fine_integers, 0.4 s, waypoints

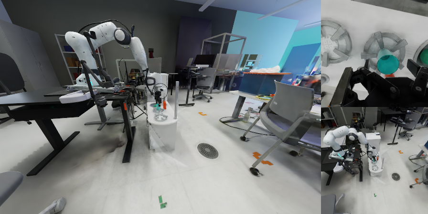R 610 1 71, 0 0 -100, -25 97 0, 88. Camera 539 -938 453, 10 91 -39, 99 -10 0
60965,134,7113,3933,-31162,32,8800

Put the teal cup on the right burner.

61139,129,6646,3936,-31169,34,8031
